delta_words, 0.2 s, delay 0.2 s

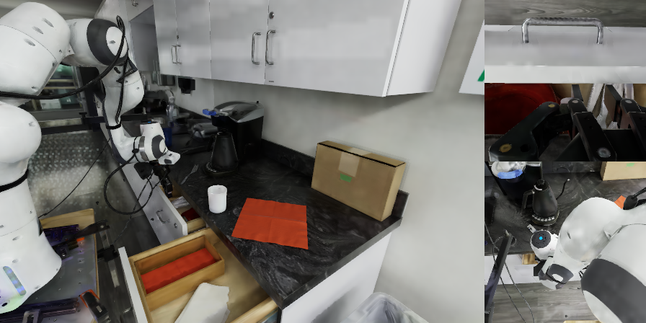R -333 554 968, 11 99 8, -57 -1 82, 30. Camera 511, 1 37 93, 100 -2 0

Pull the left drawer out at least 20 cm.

R right 1 down 8 away 11 tipright 1 open 1
